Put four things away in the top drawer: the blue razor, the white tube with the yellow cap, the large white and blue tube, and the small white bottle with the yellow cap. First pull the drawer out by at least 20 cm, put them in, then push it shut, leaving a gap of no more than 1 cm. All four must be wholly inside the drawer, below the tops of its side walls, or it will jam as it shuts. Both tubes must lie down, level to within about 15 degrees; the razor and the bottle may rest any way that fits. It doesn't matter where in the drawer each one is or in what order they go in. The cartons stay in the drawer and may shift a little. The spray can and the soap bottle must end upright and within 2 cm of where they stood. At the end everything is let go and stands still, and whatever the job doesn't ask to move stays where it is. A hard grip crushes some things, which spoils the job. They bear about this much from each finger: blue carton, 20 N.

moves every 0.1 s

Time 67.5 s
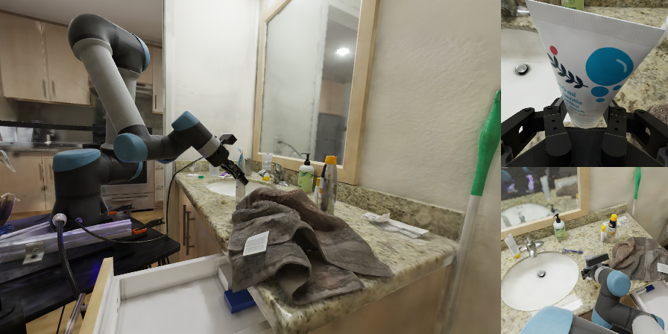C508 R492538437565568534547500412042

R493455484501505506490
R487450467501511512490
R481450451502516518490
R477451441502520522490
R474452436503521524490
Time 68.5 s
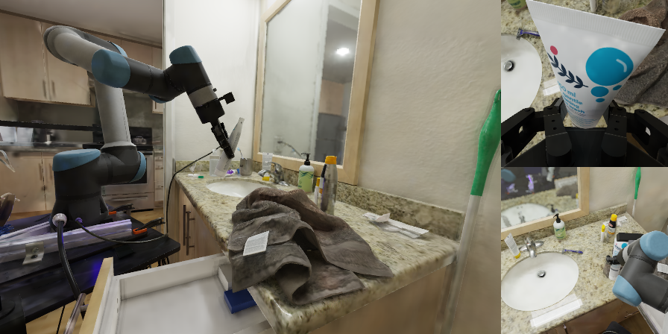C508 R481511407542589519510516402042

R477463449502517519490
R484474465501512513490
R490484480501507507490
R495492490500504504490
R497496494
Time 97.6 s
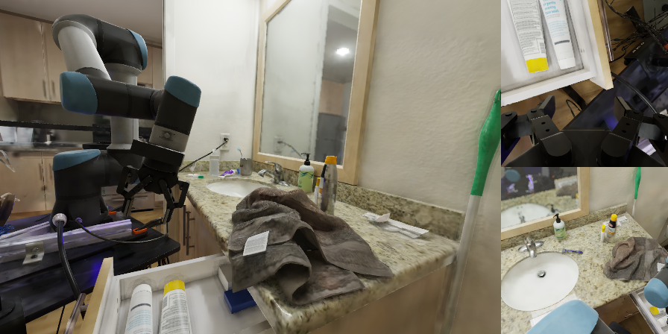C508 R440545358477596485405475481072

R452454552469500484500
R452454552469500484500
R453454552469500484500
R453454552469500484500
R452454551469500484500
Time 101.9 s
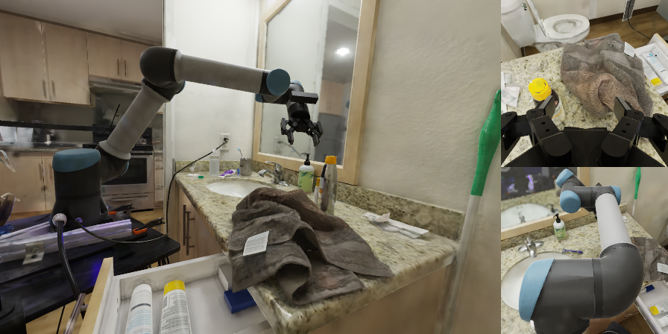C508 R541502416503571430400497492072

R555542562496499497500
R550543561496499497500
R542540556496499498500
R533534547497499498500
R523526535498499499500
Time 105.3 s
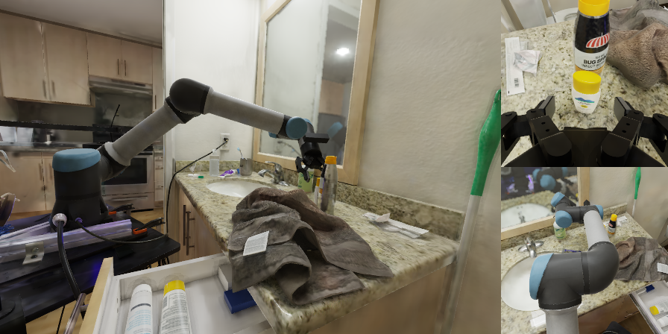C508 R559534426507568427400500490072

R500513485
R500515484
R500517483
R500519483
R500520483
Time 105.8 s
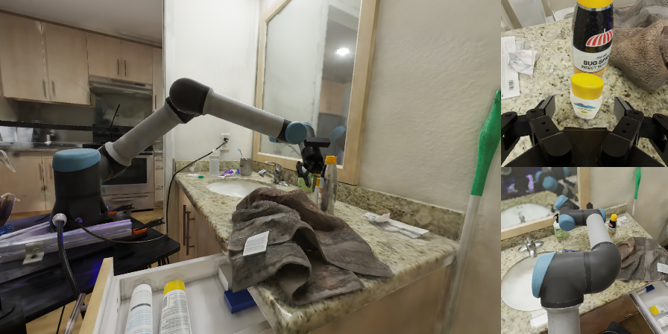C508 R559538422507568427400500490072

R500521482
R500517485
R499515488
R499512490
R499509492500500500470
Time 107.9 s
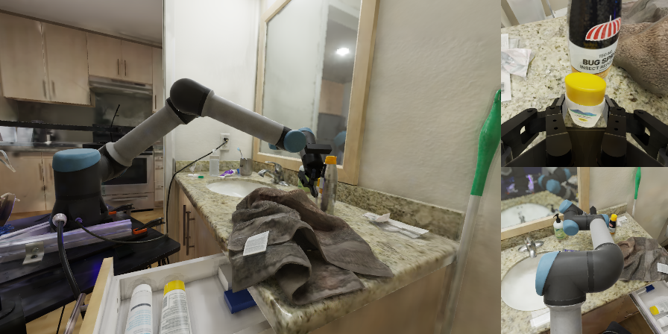C508 R560543417508568427400501490042

R499498499500500501460
R499498500500500501460
R499498500500500501460
hold
hold
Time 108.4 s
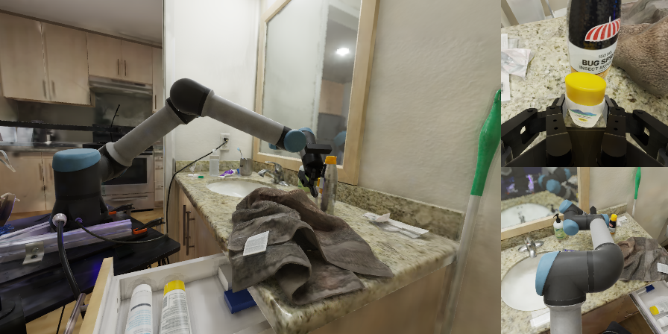C508 R559543417507568427400500490042

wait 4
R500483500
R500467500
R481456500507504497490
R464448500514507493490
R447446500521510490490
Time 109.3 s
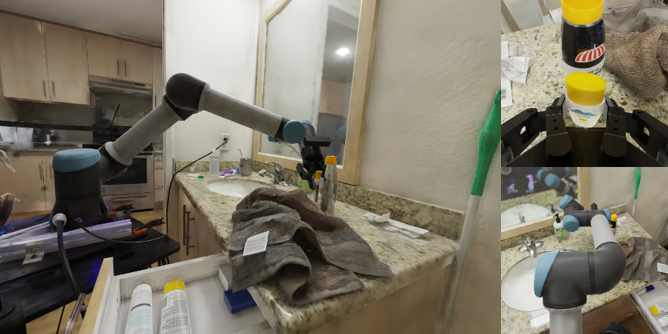C508 R556536417506571430400502493042

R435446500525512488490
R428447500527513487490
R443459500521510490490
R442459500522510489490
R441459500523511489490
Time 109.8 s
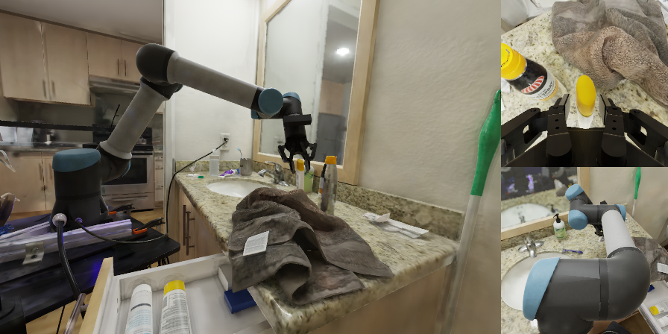C508 R537522417508585448401513506034

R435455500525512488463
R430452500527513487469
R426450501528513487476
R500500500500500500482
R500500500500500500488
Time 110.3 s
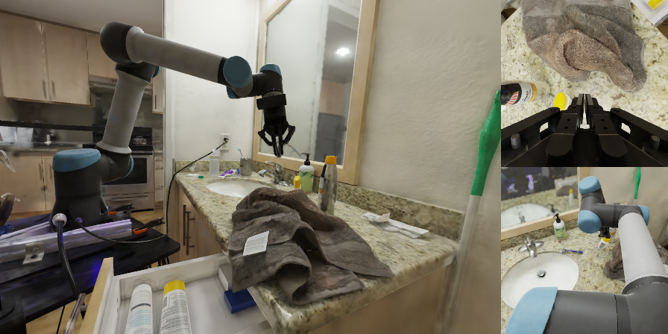C508 R521512416512594467404519520003

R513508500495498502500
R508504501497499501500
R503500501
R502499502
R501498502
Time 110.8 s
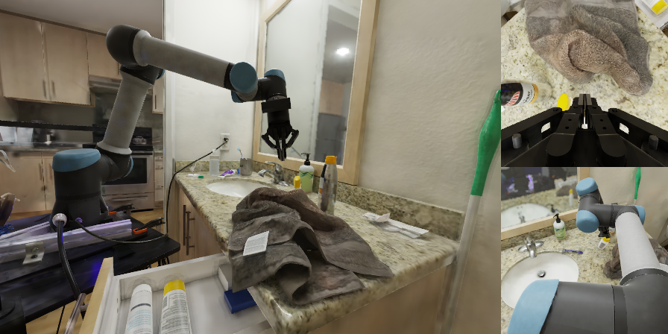C508 R523514416511593464403518518001

R501498502
R501498502
R501498501
hold
hold
hold
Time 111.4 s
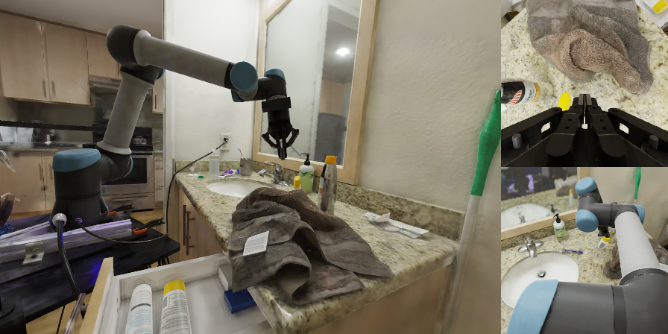C508 R524513416511593464403519518001

hold
hold
R504504502499501501540
R508507505498502502540
R512509508496504503540
R515511509495505504540
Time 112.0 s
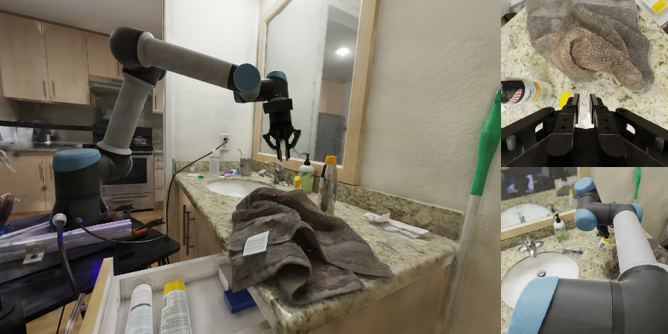C508 R525514417509592462403518519022

R517511510495505504540
R518511511495505504529
R517511511495505504517
R515510510495505504517
R514510509496504504506
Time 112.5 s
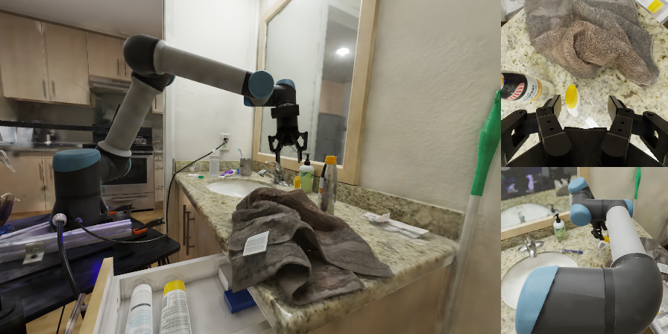C508 R530518420503590457404515524058

R513509508496504503500
R513508508496504503500
R512508507497504503500
R511507507497503503500
R510506506497503502500
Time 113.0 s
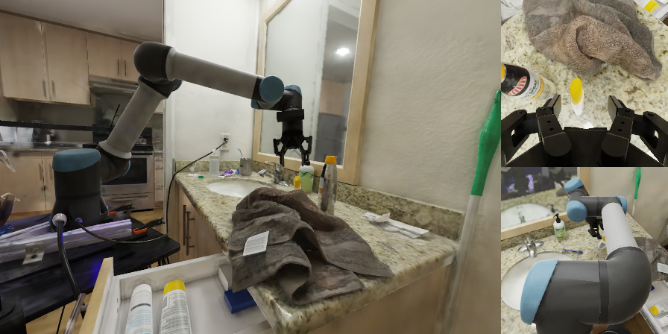C508 R534520423499589454405512527058

R509506505497502502500
R508505505497502502500
R507505504498502502500
R506504504498502501500
R506504504
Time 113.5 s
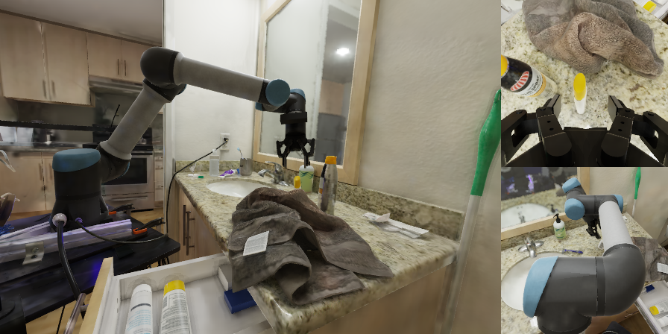C508 R536521424496587452405511529058

R505504503499502501500
R505503503
R504503503499501501500
R504503502
R503503502499501501500
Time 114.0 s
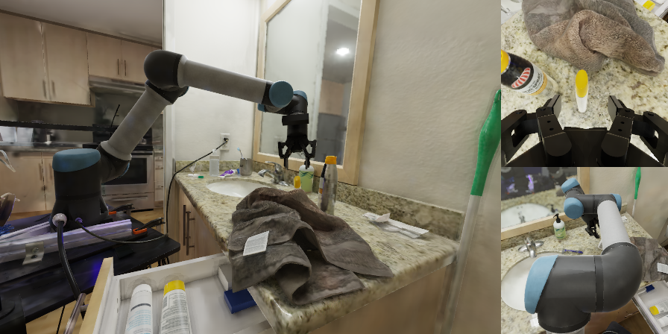C508 R537522425495587451405511530058

R503502502
R503502502499501501500
R503502502
R503502502498501501500
R503502502
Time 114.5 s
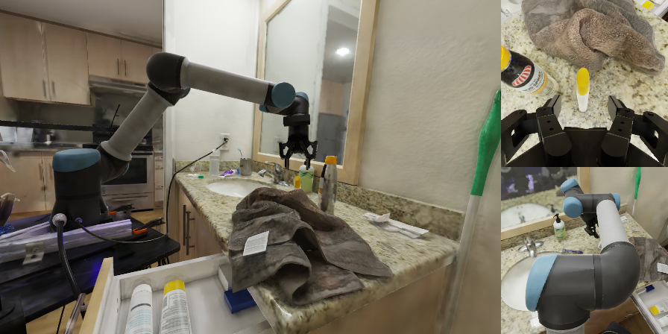C508 R538523425493586450405510531058

R503502502
R503502502499501501500
R503502502
R503502502
R502502501
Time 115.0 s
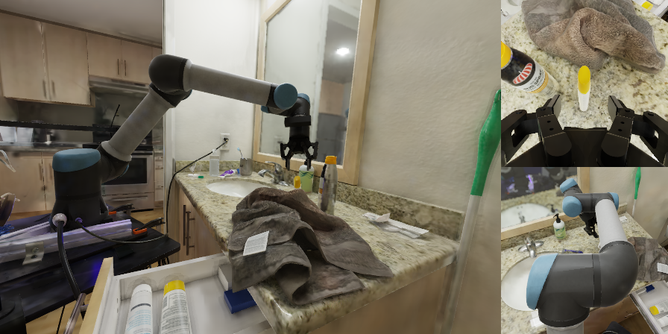C508 R539523426492586449406510531058

R501501501
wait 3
R500506497
R499511494
R499516491
R498520488
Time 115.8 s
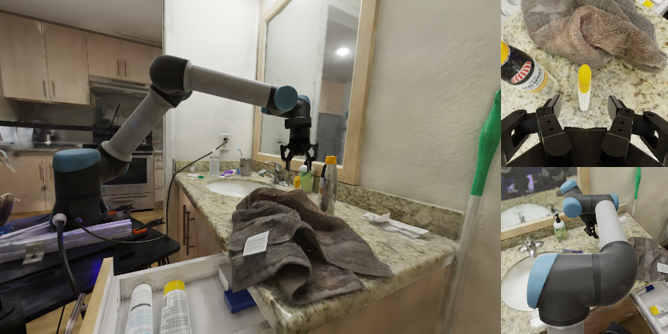C508 R539525425492586449406510531058

R498521487
R497522486
R497519487
R497519487
R497520487
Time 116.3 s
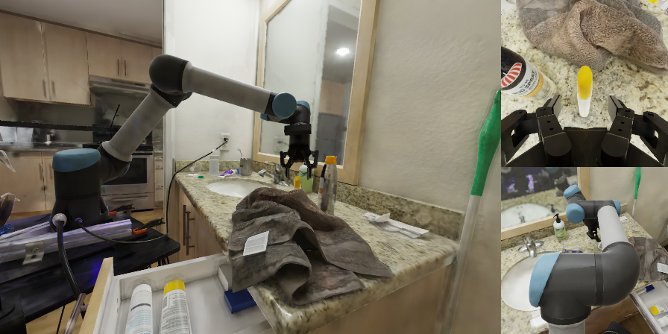C508 R539531422492586449406510531058

R497521486
R497522486
R497522485
R497523485
R497520487
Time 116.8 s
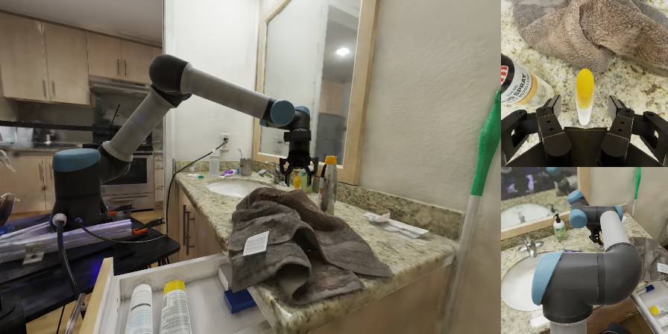C508 R538537419492586449406510531058

R497517489
R497514490
R498510493500501500460
R498507494500501500460
R498505496500501500460
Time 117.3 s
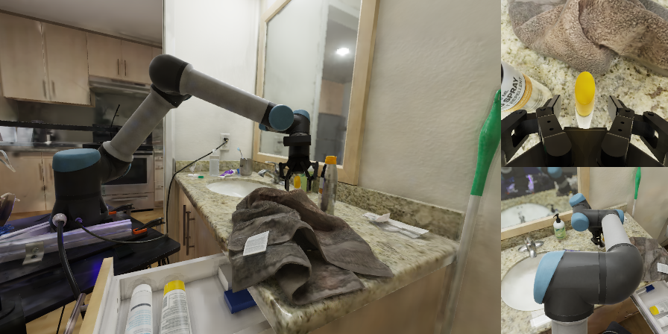C508 R538540417492586449406510532058

R498503497
R499503497500500501460
R499502497500500501470
R499502497500500500479
R499502498500500500479
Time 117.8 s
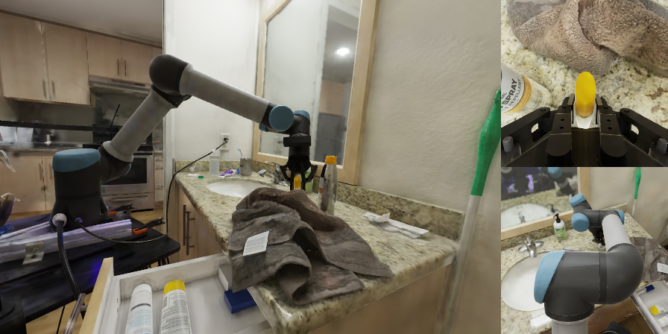C508 R538541416492586449406510532022

R499502499500500500479
hold
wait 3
R499483500
R499466500
R483455490506496498490
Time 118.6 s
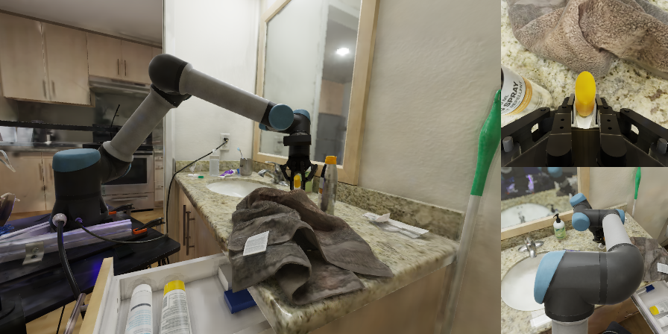C508 R538539416492586449406510532022

R469446480513491495490
R455443471519487492490
R445444466523484490490
R455456473519487491490
R452457472520487490490
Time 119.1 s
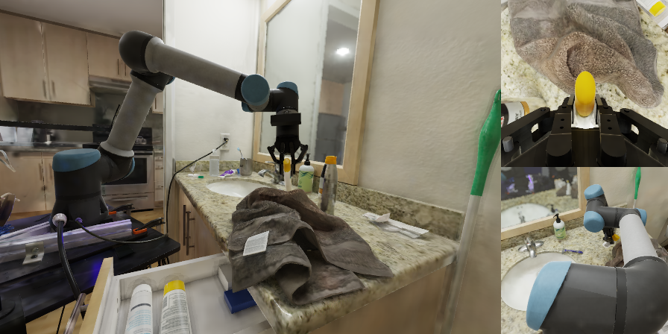C508 R526524407502594465403511523022

R450456471521486490490
R445452467523485489490
R440449464525483488490
R437447462526482487490
R451458472519486490490
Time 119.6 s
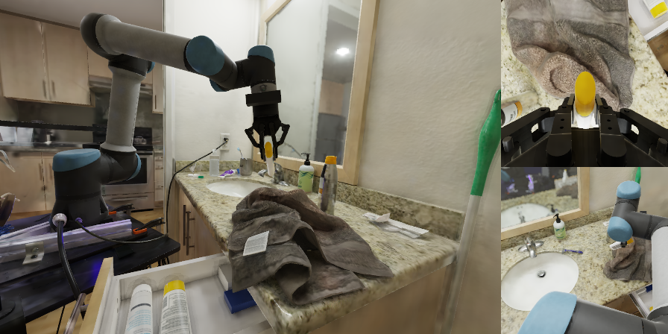C508 R509511397515598490402516511022

R451457472520486489490
R449456471520486489490
R444452468523485489490
R439448465525483488490
R436446463526483488490
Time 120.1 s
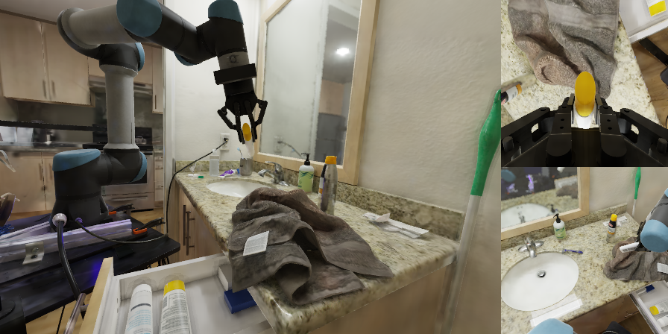C508 R493499386524596516403524500022

R451457472520487490490
R467469482513491492490
R482479491507495494490
R491487496503497496490
R496491499
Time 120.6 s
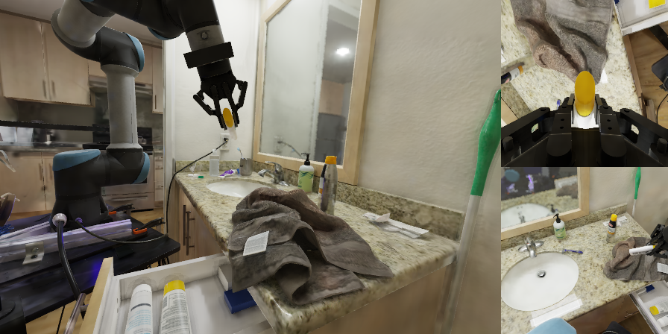C508 R483491380528591532405531495022

R498493500
R500494501
R500496501
R501498501
hold
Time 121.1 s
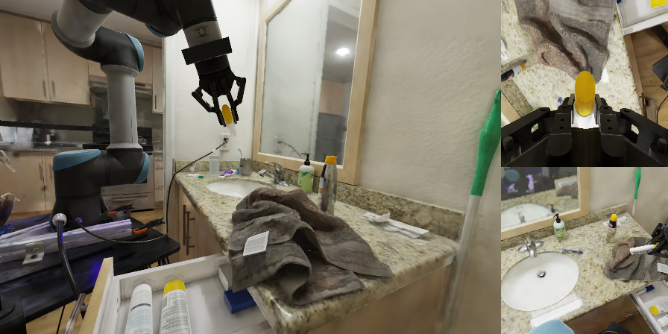C508 R483489380529590532406532494022

hold
hold
hold
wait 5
R501508492
R503525473503498501490
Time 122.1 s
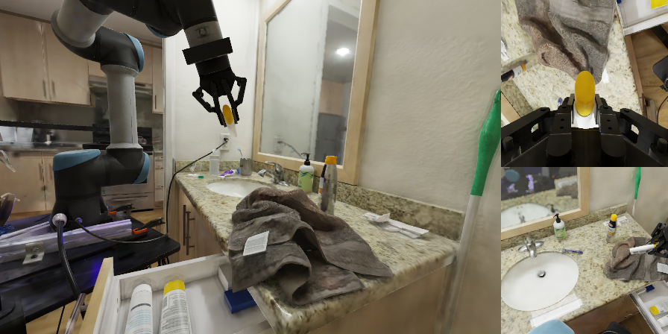C508 R483490380529590532405532494022

R505552445506495501490
R502584415509492501490
R501574426508493500490
R493595409511492498490
R482611401513491496490
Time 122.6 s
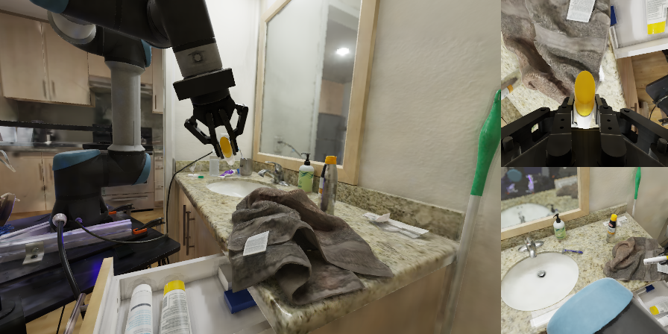C508 R484511359525588540406532490022

R483592420511493496490
R472605416513493494490
R477576440510496495490
R470584439511496493490
R468582444510496492490
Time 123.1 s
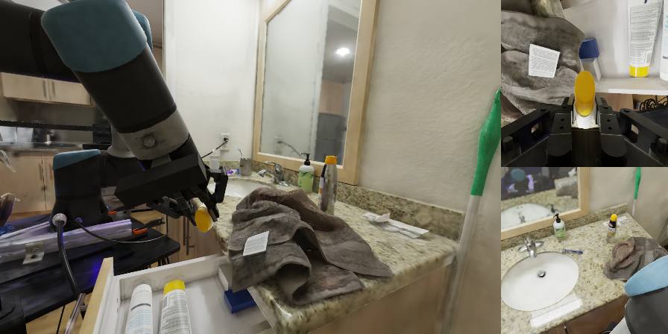C508 R478539337526581552408537488022

R470571453509497492490
R478552467506498494490
R485532479504499496490
R492517488502500498490
R496508494
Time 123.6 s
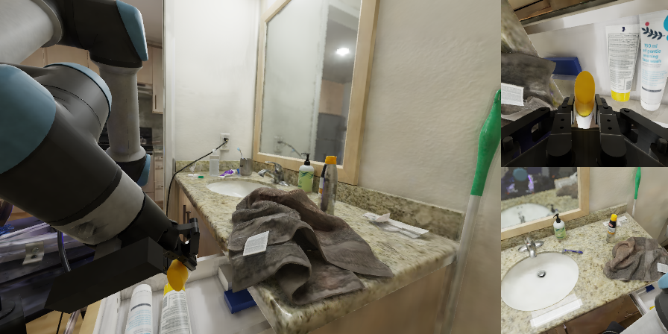C508 R472554327529576558411543488022

R498503496
R499501497
R500500498
hold
hold
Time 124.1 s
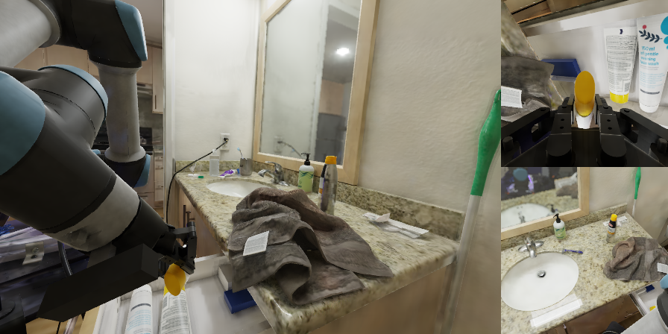C508 R471554326529576558411543489022

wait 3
R502505502
R505510503
R507515504
R508520506
R509522507
R509523508
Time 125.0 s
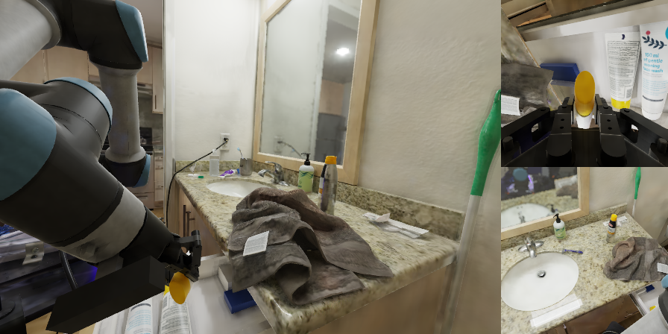C508 R473558327530576558411544489022

R509524508
R509524509
R510524509
R510524509
R510524509
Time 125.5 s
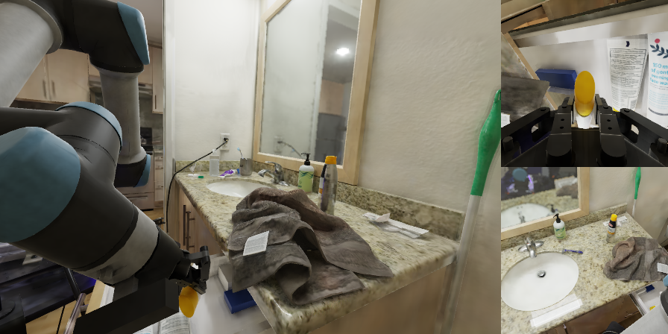C508 R476565328530576558411544489022

R509524509
R509524509
R509524509
R509524509
R510524509
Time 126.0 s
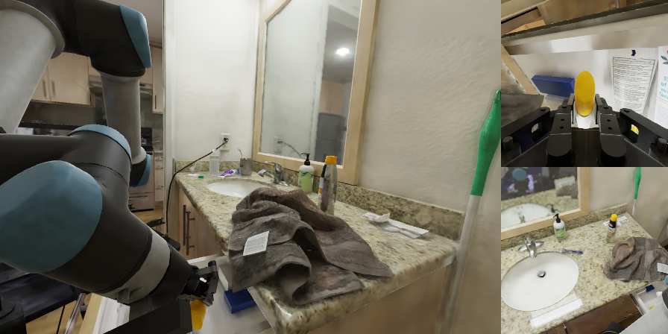C508 R479572330530576558411544489022

R510524509
R510524509
R508521509
R506518508
R504513507500500500517
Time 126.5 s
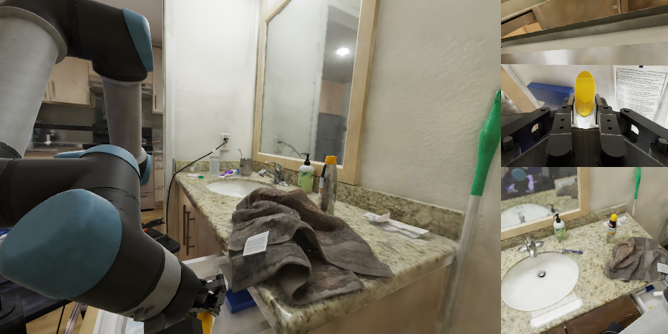C508 R482578331530576558411544489022

R502509506500500500517
R501506505501500500517
R500504504501499500517
R500503504501499500513
R500502504
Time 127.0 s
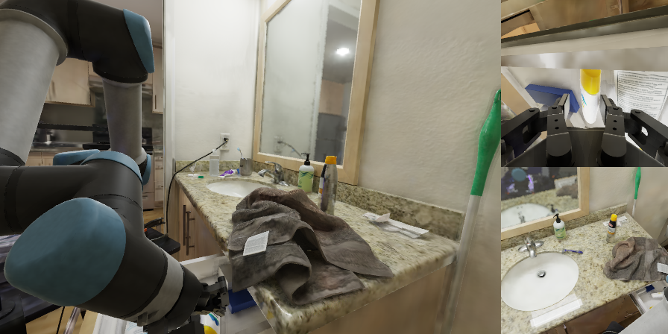C508 R482579332530576558411544489039

R500501503
hold
hold
hold
hold
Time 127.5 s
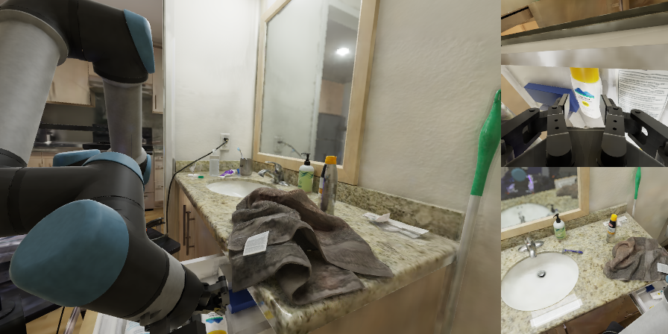C508 R482580332530576558411544488039

hold
R493482486
R486465472
R489447481498493498500
R495434493496485495500
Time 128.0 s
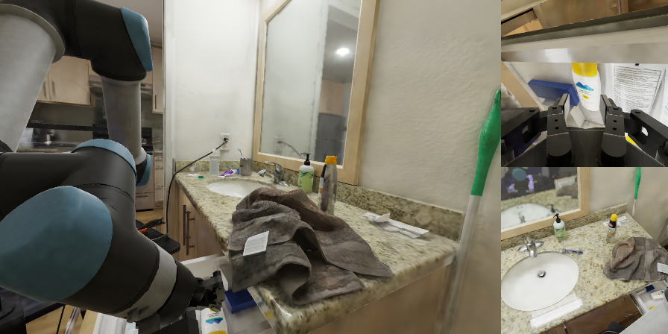C508 R480574329529575559411544487039

R502427509494478493500
R507424520493473491500
R510422527492470490500
R511421530492469490500
R512421531492468489500
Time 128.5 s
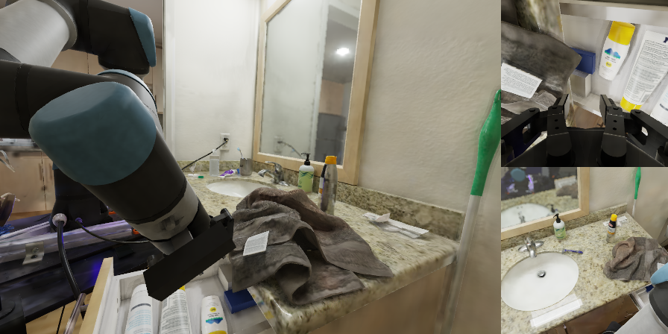C508 R482552335519577561422550461039

R512420532492468489500
R513420532492468489500
R513420533492468489500
R513420533492468490500
R513421533491467490500
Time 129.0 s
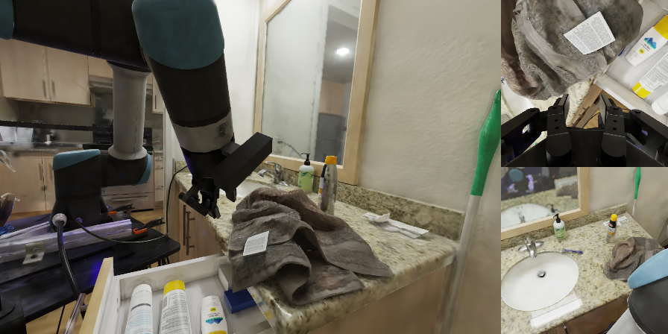C508 R486530346507580560446554435039

R512421533491467490500
R512421533491467489500
R512420533492468489500
R512420533492468489500
R509438525494476492500
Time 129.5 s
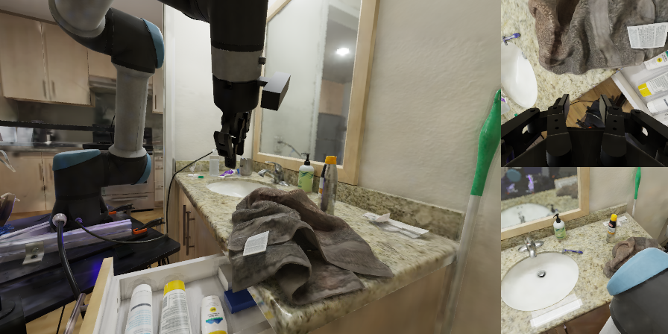C508 R489508356496584554476552418039

R506456517495483494500
R503473509497490497500
R502484504498495498500
R501490501498498499500
R501493500
